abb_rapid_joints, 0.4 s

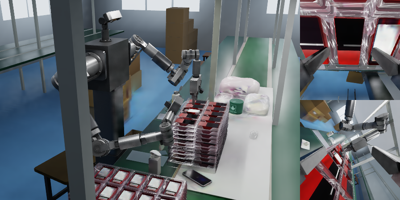R joints 131 -79 -118 -68 116 74 -141, 430 -3 354, -9 99 5, 47 0 88, 80. L joints -139 -79 142 -104 -51 120 -69, 482 261 281, 0 -1 -100, 2 -100 1, 77. Camera 857 -1616 978, -32 88 -34, 94 34 0
T_ROB_R: MoveAbsJ [130.9,-79.2,-118.0,-68.3,115.5,73.6,-140.6], vmax, fine, tool0;
T_ROB_R: g_MoveTo 80.0;
T_ROB_L: MoveAbsJ [-139.1,-79.0,142.2,-103.5,-51.3,120.0,-68.6], vmax, fine, tool0;
T_ROB_L: g_MoveTo 77.0;

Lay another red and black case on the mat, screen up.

T_ROB_L: MoveAbsJ [-137.0,-78.6,143.6,-103.0,-49.2,118.0,-67.8], vmax, fine, tool0;
T_ROB_L: g_MoveTo 77.1;
